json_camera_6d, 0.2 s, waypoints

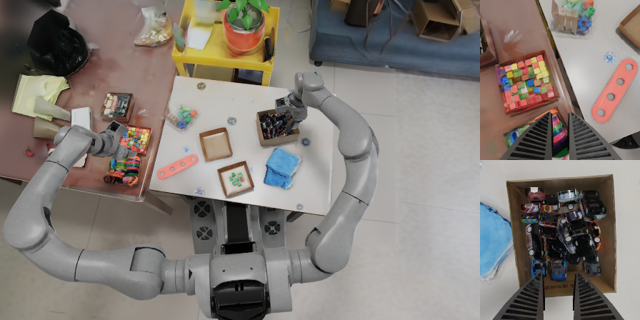R 235 -170 1355, 1 30 95, -11 -95 30, 44. L -453 -33 1256, 13 9 99, 88 44 -15, 23. Camera 1329, -1 -31 -95
{"right": {"position": [0.235, -0.170, 1.355], "rotation": [-0.994, 0.106, -0.023, -0.108, -0.947, 0.304], "gripper": 0.044}, "left": {"position": [-0.453, -0.033, 1.256], "rotation": [0.451, -0.892, 0.019, 0.883, 0.443, -0.155], "gripper": 0.023}}

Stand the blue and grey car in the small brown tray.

{"right": {"position": [0.233, -0.165, 1.366], "rotation": [-0.994, 0.102, -0.027, -0.106, -0.945, 0.308], "gripper": 0.046}, "left": {"position": [-0.453, -0.034, 1.256], "rotation": [0.451, -0.892, 0.018, 0.883, 0.443, -0.155], "gripper": 0.023}}
